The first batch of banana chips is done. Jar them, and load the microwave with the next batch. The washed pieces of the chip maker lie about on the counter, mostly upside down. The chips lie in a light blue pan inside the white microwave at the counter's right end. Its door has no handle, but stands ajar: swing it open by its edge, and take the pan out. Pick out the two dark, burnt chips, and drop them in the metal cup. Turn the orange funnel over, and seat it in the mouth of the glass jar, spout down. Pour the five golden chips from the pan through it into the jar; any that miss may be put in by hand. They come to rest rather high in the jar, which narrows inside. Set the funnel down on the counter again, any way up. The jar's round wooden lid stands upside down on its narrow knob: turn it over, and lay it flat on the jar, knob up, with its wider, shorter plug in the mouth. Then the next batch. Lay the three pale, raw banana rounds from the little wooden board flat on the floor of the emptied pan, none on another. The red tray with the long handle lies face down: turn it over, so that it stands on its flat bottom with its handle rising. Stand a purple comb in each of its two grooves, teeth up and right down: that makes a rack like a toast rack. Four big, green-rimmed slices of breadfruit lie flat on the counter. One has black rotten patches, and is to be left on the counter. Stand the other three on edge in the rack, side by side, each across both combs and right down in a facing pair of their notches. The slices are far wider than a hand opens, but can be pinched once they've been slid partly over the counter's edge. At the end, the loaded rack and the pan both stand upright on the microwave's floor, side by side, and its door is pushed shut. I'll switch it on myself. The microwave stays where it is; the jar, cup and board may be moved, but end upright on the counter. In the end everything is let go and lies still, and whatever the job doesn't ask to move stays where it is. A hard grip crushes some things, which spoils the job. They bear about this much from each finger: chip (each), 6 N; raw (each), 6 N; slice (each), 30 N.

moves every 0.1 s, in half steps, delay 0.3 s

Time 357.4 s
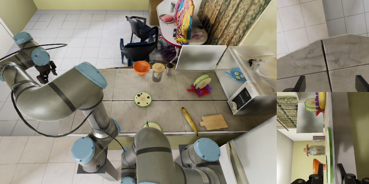C555 R518748327541501591500600499026 L364692405500600500516500599079

R505502511
R505500511
R504500509
R504500509
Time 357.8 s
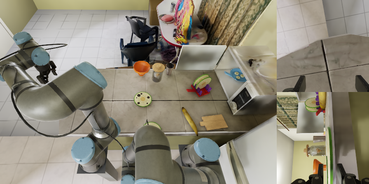C555 R519748329541500591500600500026 L364692405500600500516500599079

R503500508
R503500508
R502500506
R502500506
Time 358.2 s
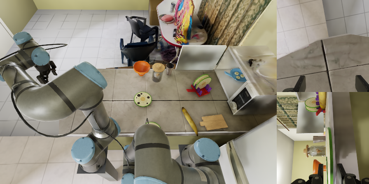C555 R520748330541500591501600500026 L364692405500600500516500599079

R502500506
R502500506
R502500506
R502500506
